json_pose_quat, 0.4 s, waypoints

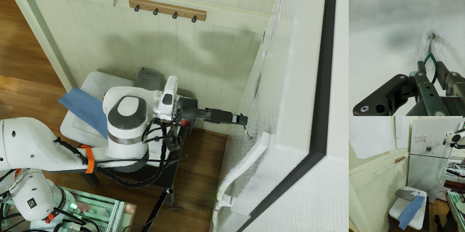R 605 224 976, 100 7 1, -2 40 -92, 21. Camera 534 -179 1757, -11 43 -90, 97 23 -1
{"arm": {"position": [0.605, 0.224, 0.976], "rotation": [0.607, -0.407, 0.575, -0.368], "gripper": 0.021}}

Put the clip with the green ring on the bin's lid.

{"arm": {"position": [0.612, 0.219, 0.983], "rotation": [0.547, -0.479, 0.622, -0.290], "gripper": 0.000}}
